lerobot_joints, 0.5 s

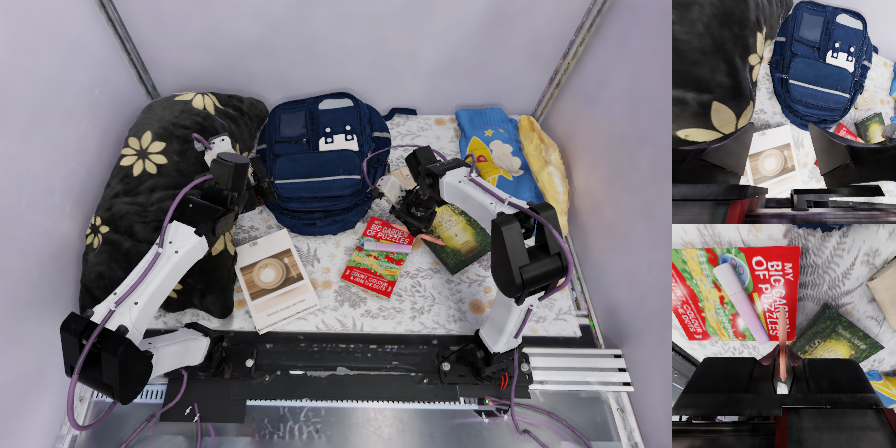R joints 21 103 74 -50 -14 -43, 318 -165 61, 10 29 -95, 91 -41 -3, 9. L joints -22 67 59 -32 -20 -34, 325 221 210, 81 6 -59, 24 -94 23, 87. Camera -186 4 946, 51 2 -86, 2 -100 -2
{"right_j1.pos": 21.1, "right_j2.pos": 103.0, "right_j3.pos": 74.2, "right_j4.pos": -49.9, "right_j5.pos": -13.6, "right_j6.pos": -43.1, "right_grip.pos": 11, "left_j1.pos": -22.2, "left_j2.pos": 66.9, "left_j3.pos": 58.8, "left_j4.pos": -31.7, "left_j5.pos": -19.8, "left_j6.pos": -33.6, "left_grip.pos": 100}

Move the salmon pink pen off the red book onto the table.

{"right_j1.pos": 20.6, "right_j2.pos": 101.1, "right_j3.pos": 77.0, "right_j4.pos": -53.2, "right_j5.pos": -13.7, "right_j6.pos": -43.0, "right_grip.pos": 0, "left_j1.pos": -22.2, "left_j2.pos": 66.9, "left_j3.pos": 58.8, "left_j4.pos": -31.7, "left_j5.pos": -19.8, "left_j6.pos": -33.6, "left_grip.pos": 100}
